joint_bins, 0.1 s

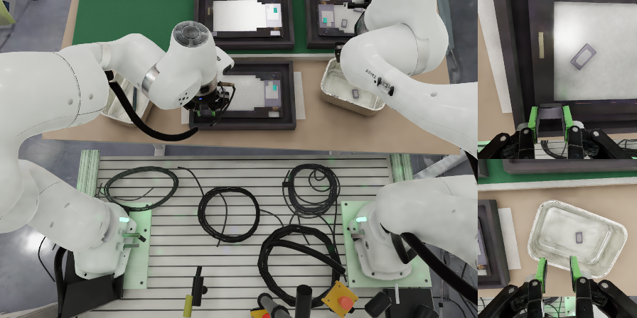R joints 6 -35 14 -153 6 129 16, 380 -285 161, 17 0 -99, 0 -100 0, 27. L joints -33 -11 -14 -149 -4 138 -43, 298 102 43, -1 0 -100, -1 -100 0, 28. Camera -144 10 973, 31 0 -95, 0 -100 0

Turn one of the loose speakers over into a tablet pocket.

128 128 128 128 128 128 128 84 128 129 128 128 128 129 128 0
